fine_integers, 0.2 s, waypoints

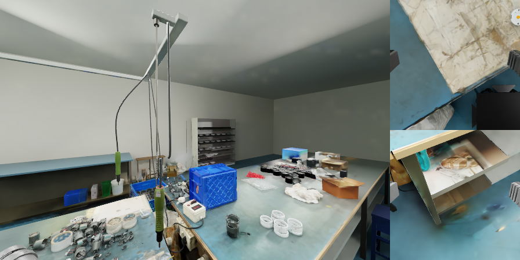R 398 -405 113, 78 -2 -63, -1 -100 1, 92. L 486 393 132, 32 -2 -95, -2 -100 1, 92. Base. Head 0 2. Camera 110 2 707, 100 -1 -3, -1 -100 -1
39816,-40516,11297,28209,-81,13491,9200,48622,39278,13205,30838,-251,5152,9200,0,0,0,0,407

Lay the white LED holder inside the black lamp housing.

39816,-40515,11289,28214,-84,13481,9200,48621,39279,13197,30826,-260,5172,9200,943,307,-140,0,407
